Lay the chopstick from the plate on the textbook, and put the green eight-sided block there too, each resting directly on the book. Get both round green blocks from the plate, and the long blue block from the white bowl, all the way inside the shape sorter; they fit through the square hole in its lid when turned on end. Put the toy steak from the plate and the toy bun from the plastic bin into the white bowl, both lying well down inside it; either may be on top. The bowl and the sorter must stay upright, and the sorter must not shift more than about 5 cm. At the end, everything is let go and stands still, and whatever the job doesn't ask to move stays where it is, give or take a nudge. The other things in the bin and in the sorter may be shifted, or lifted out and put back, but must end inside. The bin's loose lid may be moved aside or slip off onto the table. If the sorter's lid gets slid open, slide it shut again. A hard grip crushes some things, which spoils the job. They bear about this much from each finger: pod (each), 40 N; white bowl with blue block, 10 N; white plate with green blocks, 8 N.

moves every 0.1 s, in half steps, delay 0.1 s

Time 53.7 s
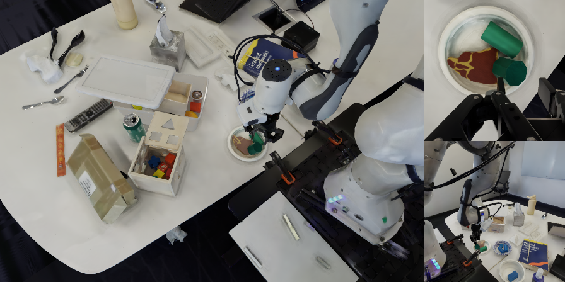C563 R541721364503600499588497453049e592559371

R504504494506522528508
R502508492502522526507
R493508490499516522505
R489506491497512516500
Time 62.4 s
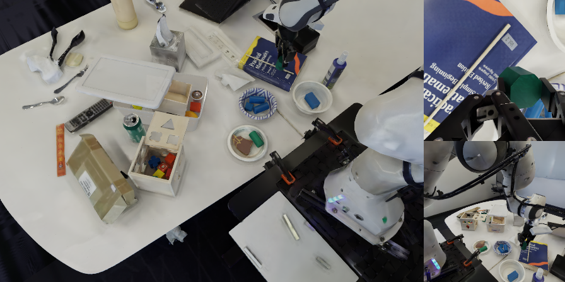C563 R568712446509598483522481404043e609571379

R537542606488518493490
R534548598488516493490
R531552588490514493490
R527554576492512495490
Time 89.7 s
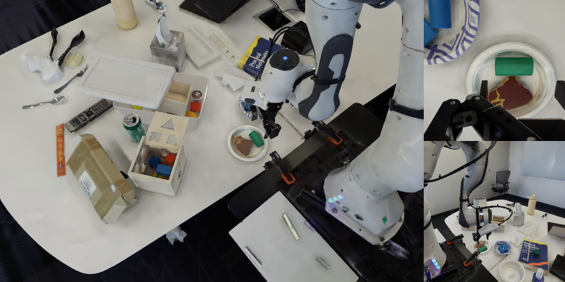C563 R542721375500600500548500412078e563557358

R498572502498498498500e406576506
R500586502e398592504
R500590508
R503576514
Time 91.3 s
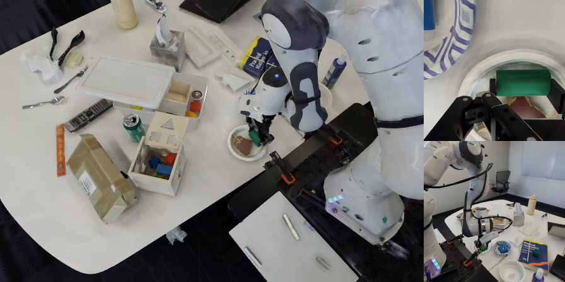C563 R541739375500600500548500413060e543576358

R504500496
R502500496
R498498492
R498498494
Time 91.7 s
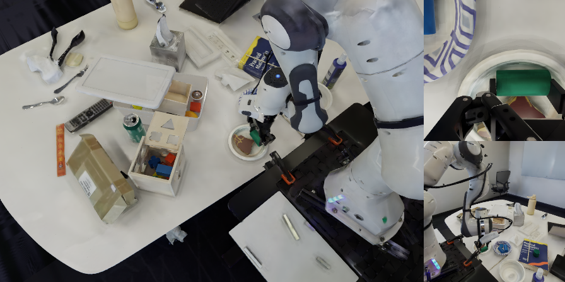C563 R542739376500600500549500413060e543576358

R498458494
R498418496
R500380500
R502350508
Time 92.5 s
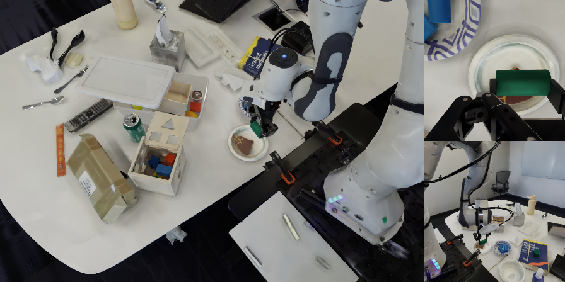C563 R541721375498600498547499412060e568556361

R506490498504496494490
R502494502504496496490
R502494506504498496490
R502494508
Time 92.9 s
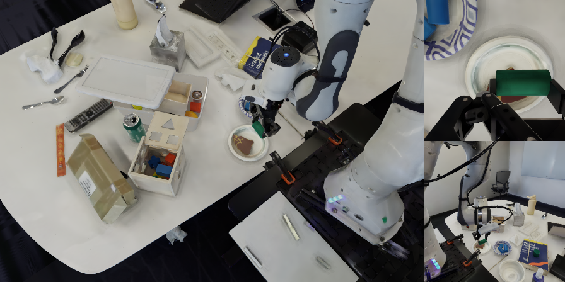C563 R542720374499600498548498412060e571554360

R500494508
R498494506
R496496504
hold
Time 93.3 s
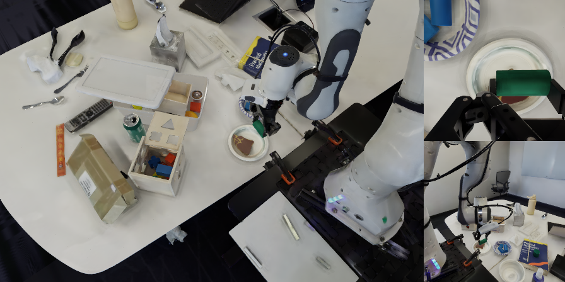C563 R542719375500600499549499413060e571553359

hold
hold
hold
hold
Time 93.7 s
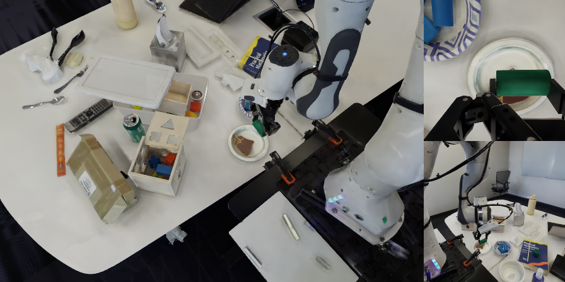C563 R542718375500600500548499412060e572552358

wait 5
R475464488500492500490
R450426475500486500490
R428422466500480500490
R430430462502476500490
R439452456502474498490
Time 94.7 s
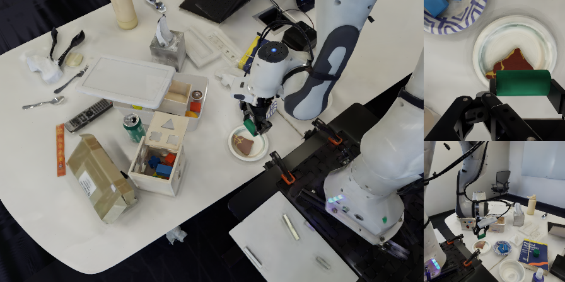C563 R532712372500600499553500415060e576549356

R437472452500474498490
R431480450498474498490
R427484456498474500490
R419486459498474500490
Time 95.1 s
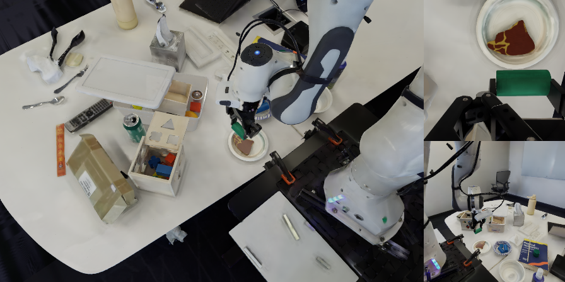C563 R521707365500600500563500422060e575546351

R415486461498474500490
R413490459498474500490
R409492458496474498490
R407494456496472498490
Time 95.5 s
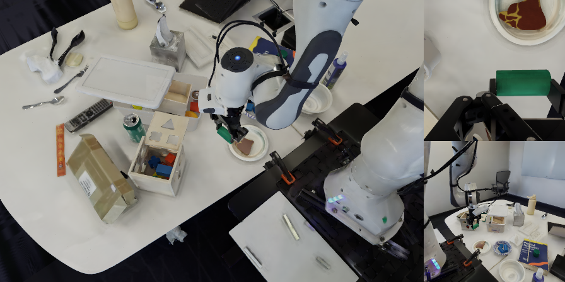C563 R509704359500600502571501430060e572546348

R407496456494474498490
R407498454494474500490
R407498454492474500490
R409500454492474498490
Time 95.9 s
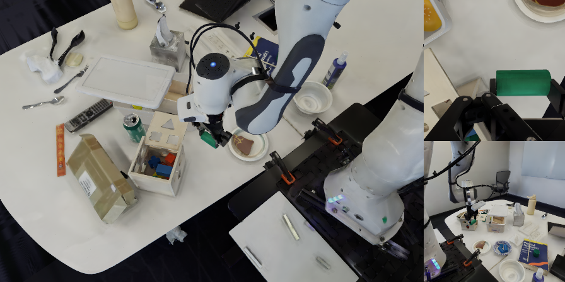C563 R496702353500600503579502439060e567548348

R407500452492474498490
R405498450492474498490
R405498450492474498490
R405498450492472498490
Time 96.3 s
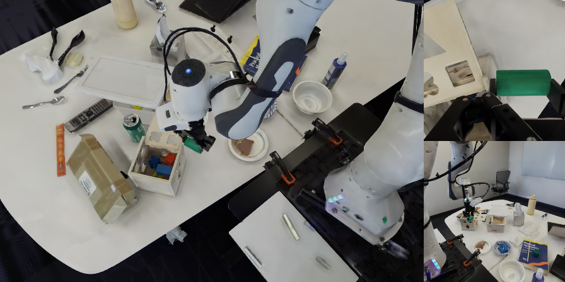C563 R484700347500600503586502449060e562550348

R405500450492472498490
R407500450492474497490
R407502448492474497490
R404502446490472497490
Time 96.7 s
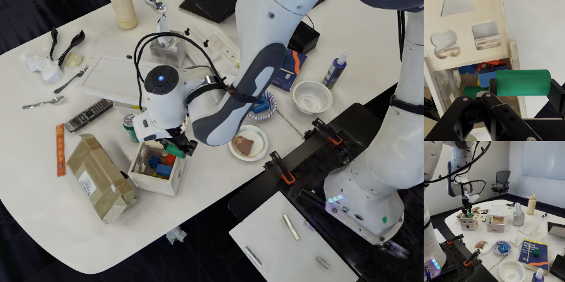C563 R471698342499600504592502460060e556554349

R404504446490472497490
R419534453490476497490
R433560460490480497490
R448578467490484497490
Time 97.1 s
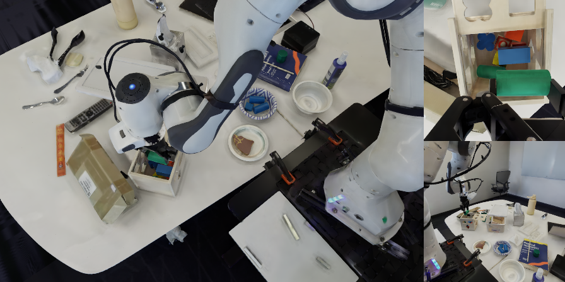C563 R458698335499600504596502470060e550560349

R467586482492486498490
R478582493494490498490
R486570499496492500490
R486558501496494502490
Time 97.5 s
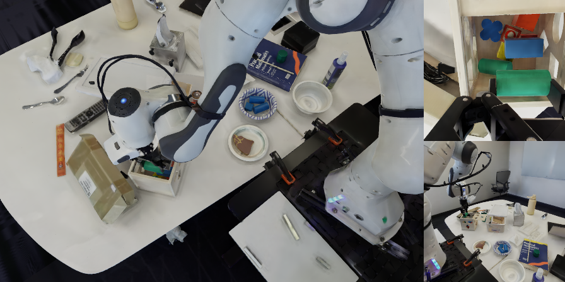C563 R455707332501600502597499474060e543567350

R486546497496494502490
R486538495496494504490
R486534495496496504490
R488534495496496504490
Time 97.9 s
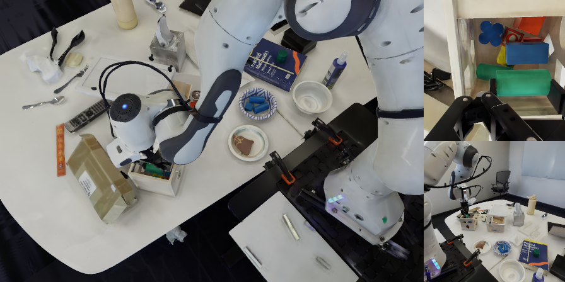C563 R455713333502600502597498475060e541571351

R488534495496496504490
R488534493496496504490
R488528493496496504490
R488522493494498504490
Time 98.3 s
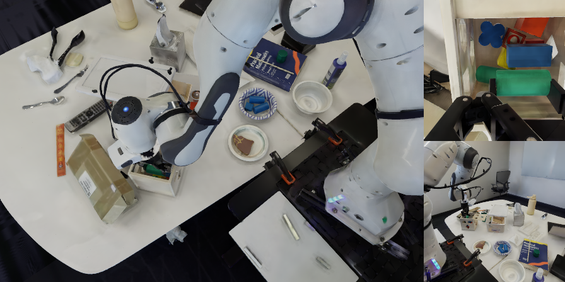C563 R455715333502600502597498476060e539573351

R488518493494498504514
R490516495496498504510
R490514495496498504510
R492514493496498504505
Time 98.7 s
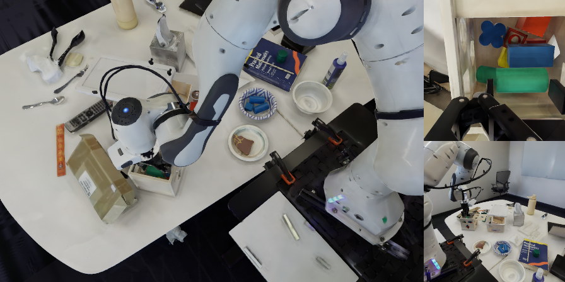C563 R454716333502600502597498476068e539574351

R494514494
R496510494
R496506498
hold
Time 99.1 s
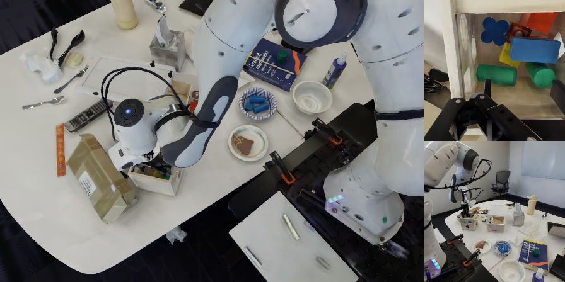C563 R454718332501600500597499476070e538575351

hold
hold
hold
hold
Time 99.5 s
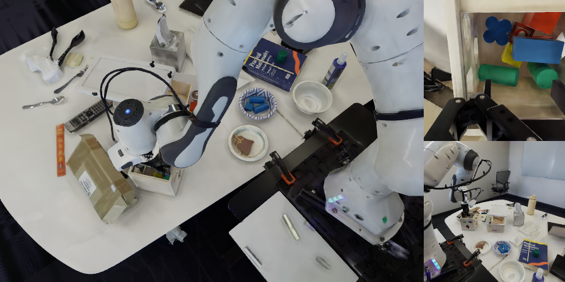C563 R453718332500600500597500477070e538575351

hold
hold
hold
hold
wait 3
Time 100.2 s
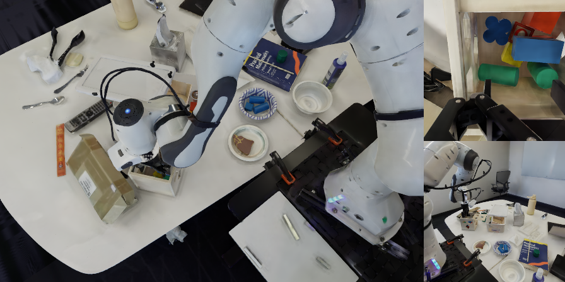C563 R453718332500600500597500477070e538575351

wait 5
R502454500
R502410500
R509392511500508500500
R522390527502518498500
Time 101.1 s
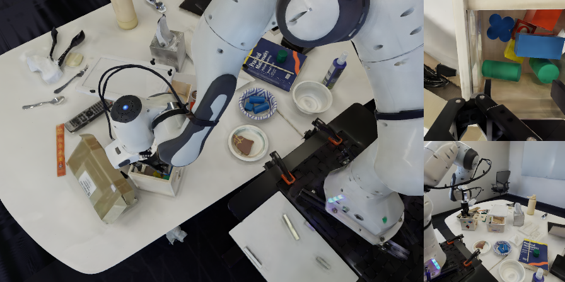C563 R451714332499600499597500476070e539573351

R539424546504532496490
R548460559502544496490
R550484563502554496485
R548498567502558496493
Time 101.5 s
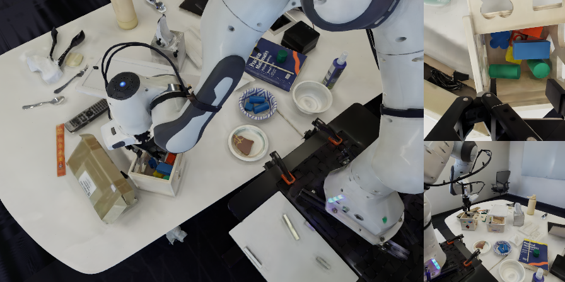C563 R453702339499600499593501462059e545565350

R542500568502560498488
R538498566500562500494
R536496564500562500489
R534496564502562500493
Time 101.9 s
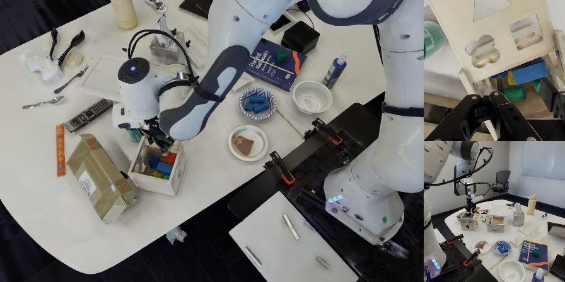C563 R458703350501600499578499438046e548563352

R534496564502562502488
R534496562502562502493
R534496562502562502489
R536496562502564500494
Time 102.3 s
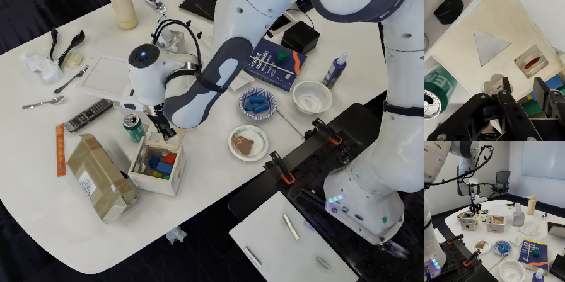C563 R462704360501600499557499418032e550562353

R534496562502564500489
R534496562500562500493
R534498562500562500488
R534498562500562500493
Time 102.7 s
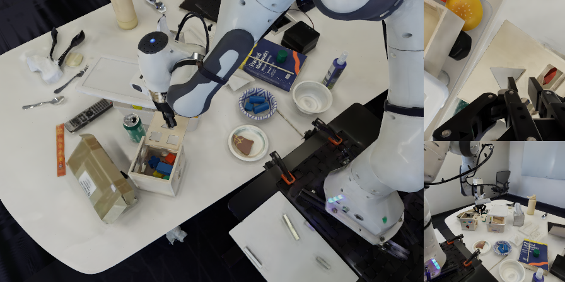C563 R466704371501600499531499405020e551561353

R532500562502562500488
R530500562502562500493
R526502559502562500488
R521502553500556500494
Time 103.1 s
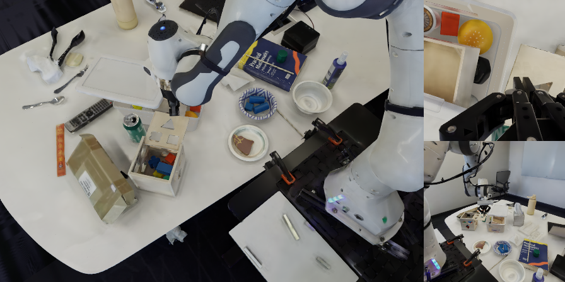C563 R470704381501600499502499400006e553561354

R515502541500546500495
R507512524500530500500
R503522510502520500500
R500528502500514500500
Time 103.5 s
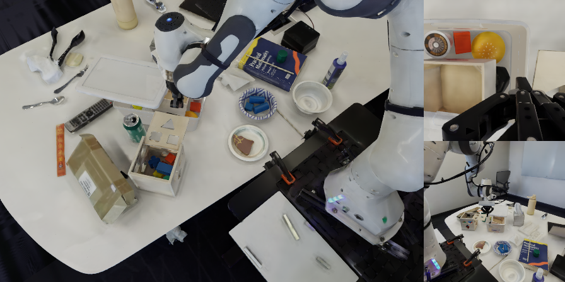C563 R473704387500600499483499402000e553561355

R498534498500510500500
R498536496500508500500
R498536498500508500500
R496534498500506500500
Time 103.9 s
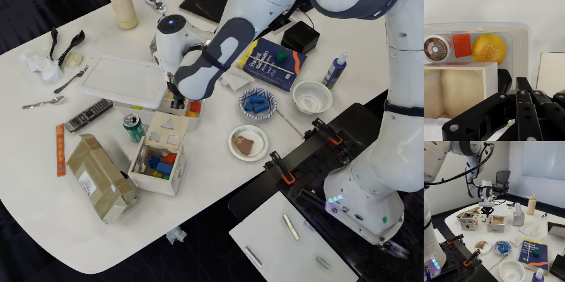C563 R474707387500600499480499402000e553562356

R496532500502506500500
R494526500502506500500
R494520500
R494516500
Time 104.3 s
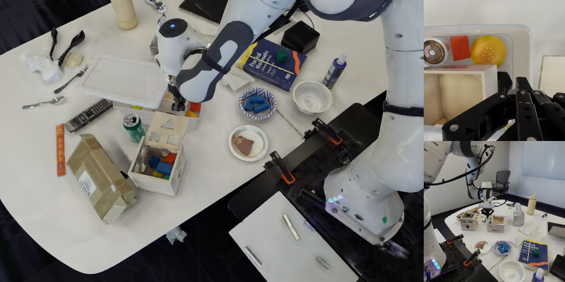C563 R474709387500600499479499402000e552563356

R494514502
R494514502
R496514502
R496514502
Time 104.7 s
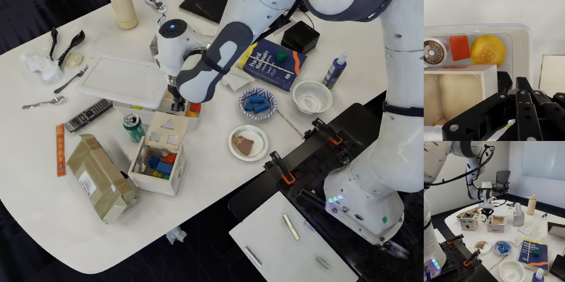C563 R474710387500600499478499403000e551564356

R496510502
R498506502
hold
hold
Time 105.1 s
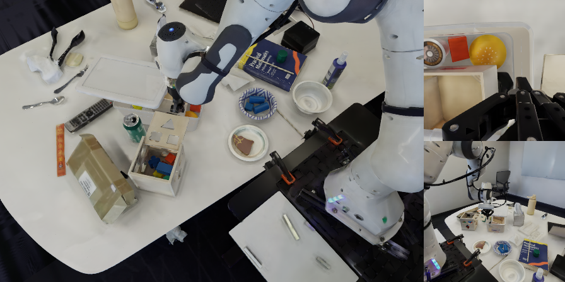C563 R473712387500600499477499403000e551565357

hold
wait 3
R496498470
R488500441
R485500419
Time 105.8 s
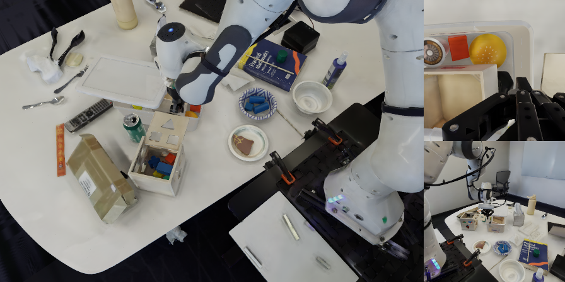C563 R472712386500600500477500403000e550565356

R486502403
R490500402
R497498412
R504496432
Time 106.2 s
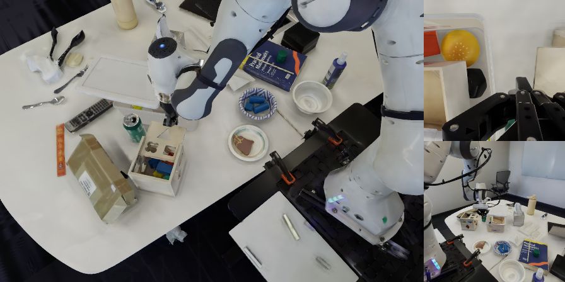C563 R468713374500600499477499403000e547565352

R507492445
R509490455
R510490461
R512490467
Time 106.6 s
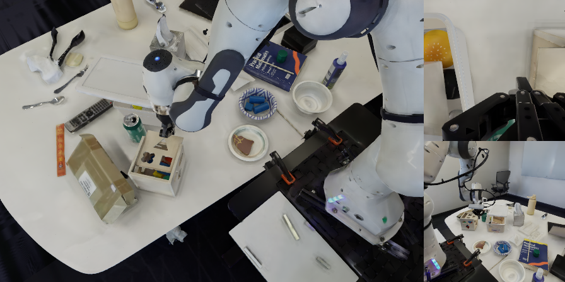C563 R466714365500600499477499403000e544565349

R512490471
R512490473
R512490473
R512490473
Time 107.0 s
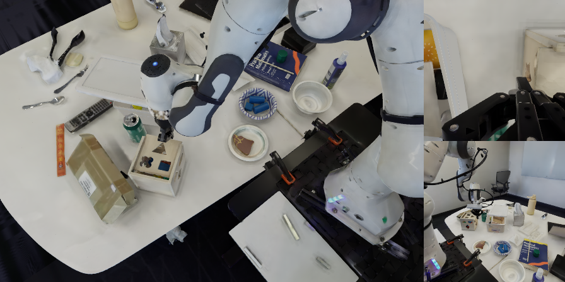C563 R465714362500600499477499403000e544565348

R512490473
R513488479
R515488485
R515488489
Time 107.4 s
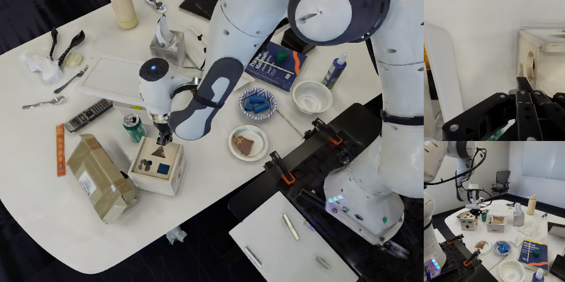C563 R465714359500600499477499403000e543564347

R515490491
R515490491
R515490491
R515490491
R512492493
R508494496
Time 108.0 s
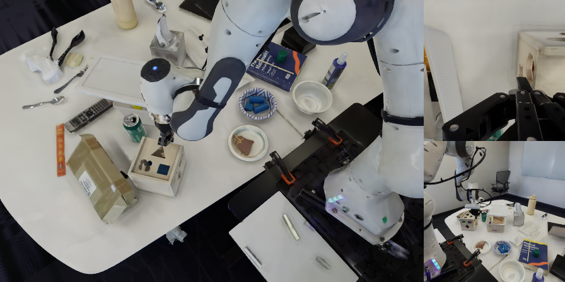C563 R466713359500600500477500403000e544563346

R502498498
hold
R498502502
R496504502
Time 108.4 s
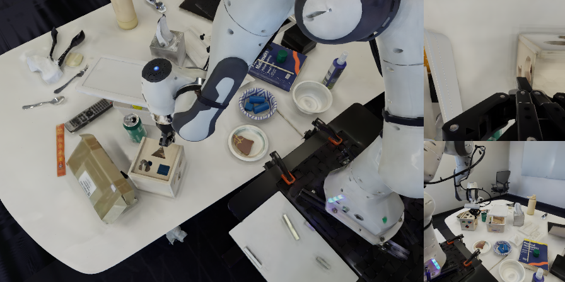C563 R467712358500600500477500403000e545561345

R496504502
R496504502
R496504502
R496504502
R496504502
R496504502
R496460500
R496416500
R530396506498500500514
R571388512498498498511
R607428513496494496522
R625470512496494494512
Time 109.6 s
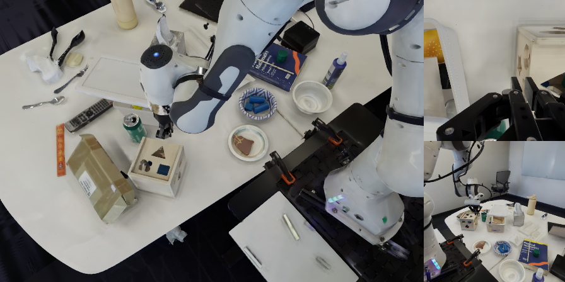C563 R467701360497600500475500403013e550556344

R627504508496492494511
R614520503496492496515
R606526503496492500514
R603524508496492500511
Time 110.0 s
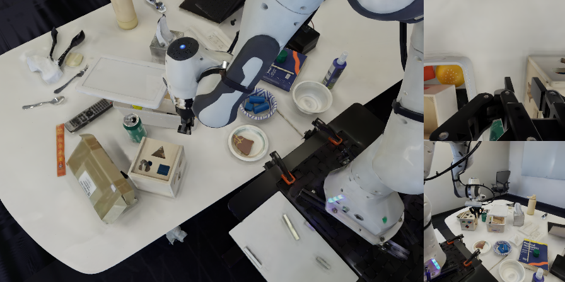C563 R483702363500600499476499403032e557551344

R603522514498492500515
R603522518500492500513
R601520518500492502511
R601520518500490502515
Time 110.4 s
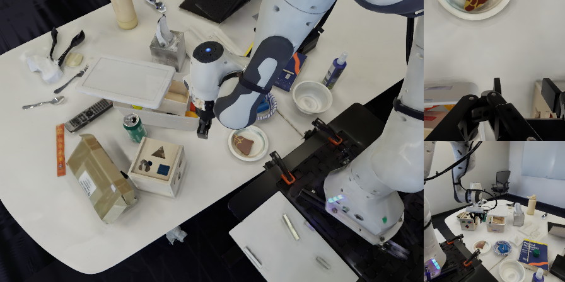C563 R497708365500600497476497403052e560550346

R601520516500490502514
R599522516500490500511
R599524516500490500515
R595524514500490500513
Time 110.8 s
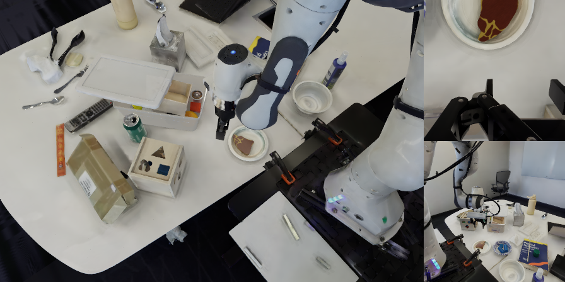C563 R511712368500600496477496403067e563551349

R587524513498490502513
R567520508498492502500
R550528505498492502508
R536532502498492502508
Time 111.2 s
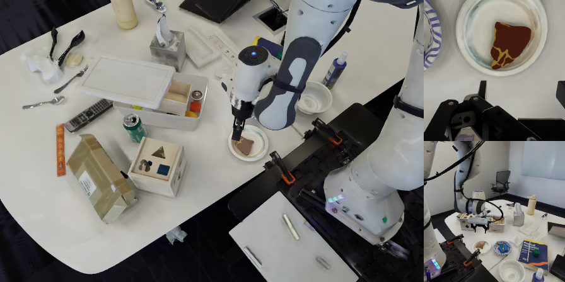C563 R523716370500600496478496402081e564551352

R528536500498492500506
R522534499498492500500
R516530499498492500500
R512526501500492500500
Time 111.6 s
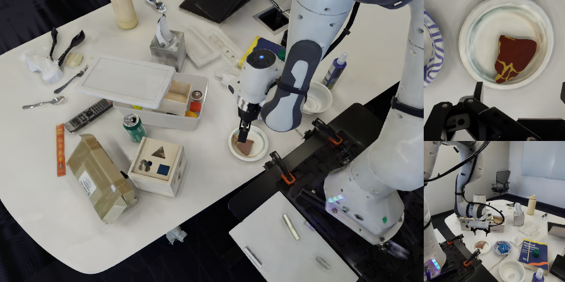C563 R528720371499600495478495403088e563554354

R510524503500492500500
R508522503500492500500
R508522503500492500500
R506520506500492502500
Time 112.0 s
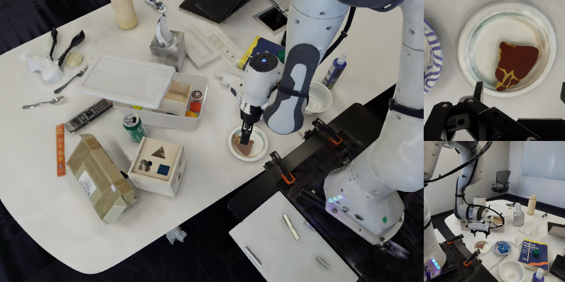C563 R530723370500600495478495403088e561556356

R504516506500492502500
R500512506500492500500
R498508506500492500500
R496506504500492500500
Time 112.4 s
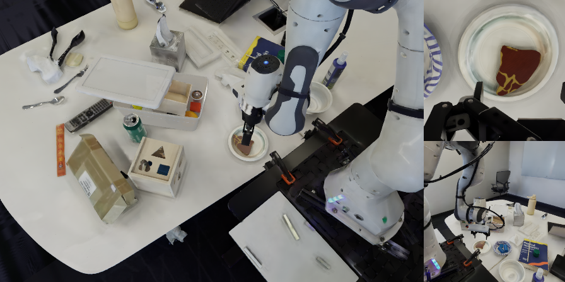C563 R531724370499600495478495403088e560558357

R498506504500492500500
R498506502500492500500
R500506502500492500500
R500504502
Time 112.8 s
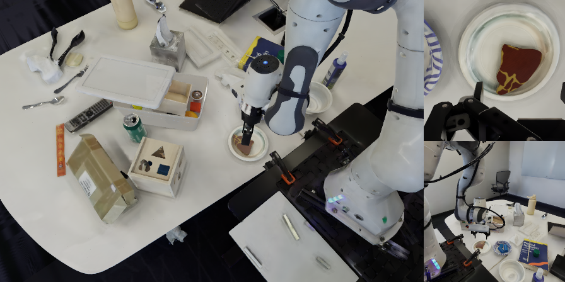C563 R530725371499600495480495402088e560558357

hold
hold
hold
hold
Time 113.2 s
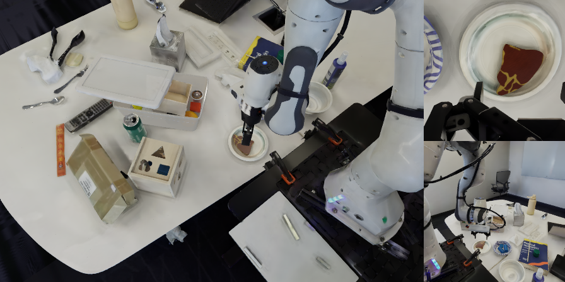C563 R530725371499600495482495402088e559559357

hold
R502526496500506500500
R503554492500512500500
R501580490500512500500
R499598488500512500500
R496590492500512500500
